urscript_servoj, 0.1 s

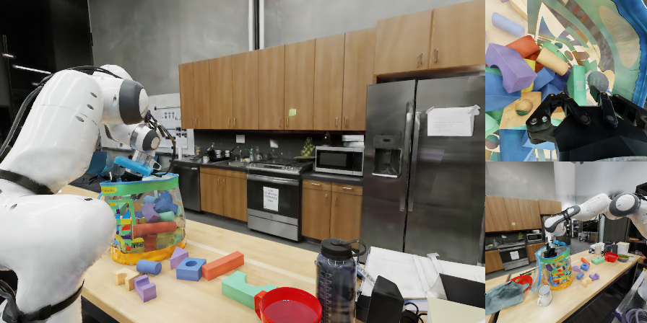R joints 27 34 11 -83 20 106 -5, 483 461 195, -39 24 -89, -47 78 41, 58. Camera -173 -478 490, 86 50 -14, 50 -87 -3
servoj([0.4657, 0.5878, 0.1876, -1.4572, 0.3455, 1.8480, -0.0899])
rq_move(90)

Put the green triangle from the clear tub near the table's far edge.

servoj([0.4768, 0.6133, 0.1867, -1.4108, 0.3413, 1.8166, -0.0549])
rq_move(89)
